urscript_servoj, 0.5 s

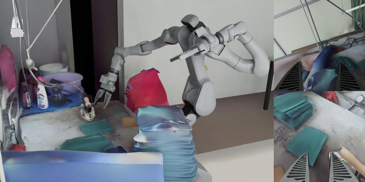R joints -52 -64 -26 -120 61 -68 -5, 533 -254 136, 48 18 -86, 57 -81 14, 69. L joints 125 17 -150 -167 -124 66 -16, 268 338 578, 94 2 -34, -9 -94 -32, 119. Camera 986 1676 956, -33 -88 -34, -94 35 0
servoj([-0.8997, -1.1163, -0.4555, -2.0956, 1.0706, -1.1838, -0.0804]) # right
rq_move(107) # right
servoj([2.1865, 0.2999, -2.6192, -2.9146, -2.1593, 1.1515, -0.2736]) # left
rq_move(3) # left

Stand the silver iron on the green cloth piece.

servoj([-0.4659, -1.3014, -0.8997, -2.1189, 0.5946, -1.1368, 0.4866]) # right
rq_move(105) # right
